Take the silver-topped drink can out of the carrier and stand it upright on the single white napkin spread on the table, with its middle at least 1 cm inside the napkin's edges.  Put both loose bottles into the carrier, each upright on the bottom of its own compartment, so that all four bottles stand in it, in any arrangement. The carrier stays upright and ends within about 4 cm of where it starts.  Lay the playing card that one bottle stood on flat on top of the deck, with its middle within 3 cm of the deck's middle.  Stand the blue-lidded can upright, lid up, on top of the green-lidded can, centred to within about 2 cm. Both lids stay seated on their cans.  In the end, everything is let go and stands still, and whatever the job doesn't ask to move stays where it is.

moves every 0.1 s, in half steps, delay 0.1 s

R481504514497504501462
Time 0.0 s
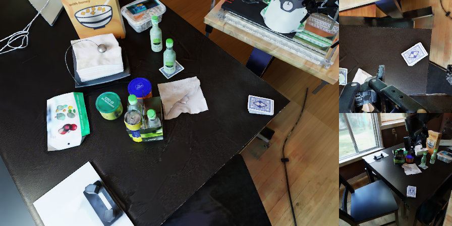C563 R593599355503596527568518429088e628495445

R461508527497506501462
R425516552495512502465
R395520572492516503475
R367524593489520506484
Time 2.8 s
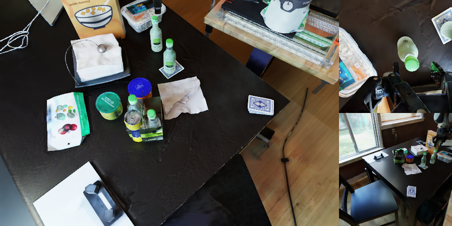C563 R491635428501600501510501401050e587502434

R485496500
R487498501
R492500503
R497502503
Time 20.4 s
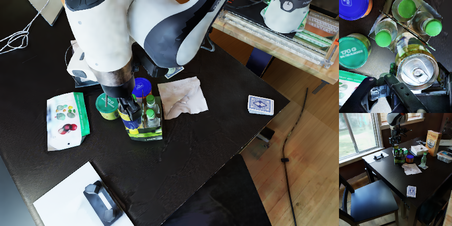C563 R472634322499600499559500419058e564537397

R551318544
R589366579
R620408609
R649448633502500494490
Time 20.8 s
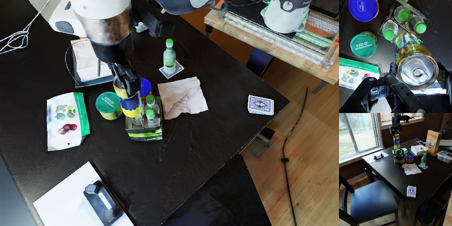C563 R477610327498600499559501419058e571524403

R660470644
R663498646
R664516644
R647556626
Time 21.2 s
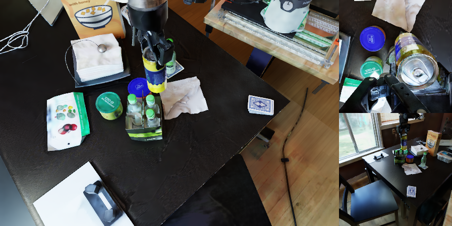C563 R494608345500600502558501419058e584508415

R631588609
R596620578
R569638554
R538634528
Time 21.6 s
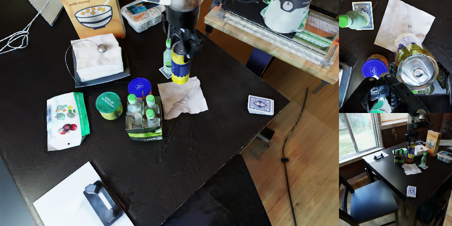C563 R511623360500600502559501419058e594501423

R517626511
R503606499
R494588493
R490562492
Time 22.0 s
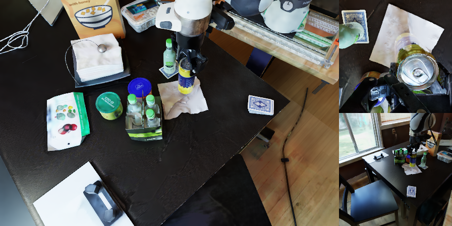C563 R516644363500600501559501419058e589504419

R490542492
R490518492
R490500492
R489490491
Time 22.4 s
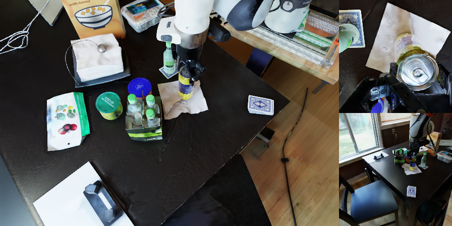C563 R516652364500600501559501419058e584507415

R489486491
R489486491
R488486493
R490488494
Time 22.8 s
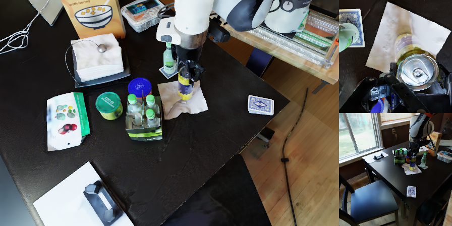C563 R516652363500600501559501419058e584508415

R493490495
R500494496
R503496497
R507498499
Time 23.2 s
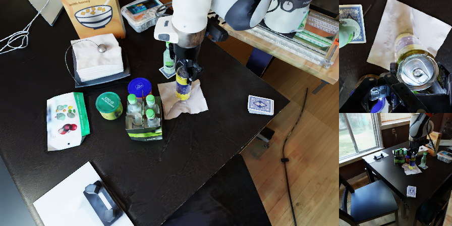C563 R514651363499600500559501419058e584508415

R507498499
R507498499
R506498500
R504498501
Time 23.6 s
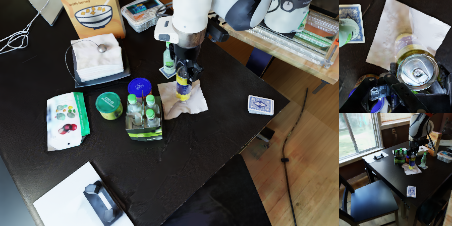C563 R514651362499600500559500419058e584508415

R503498503
R503498503
R505500504
R505500504
R505500504
R504500501
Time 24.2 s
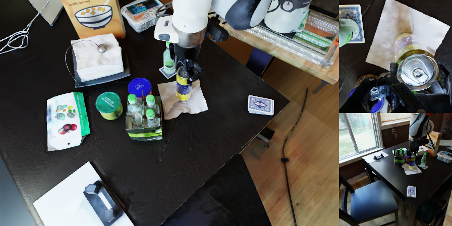C563 R514651362500600500559500419058e584508415

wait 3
R502504501
R500510500
R500514500
R498518499
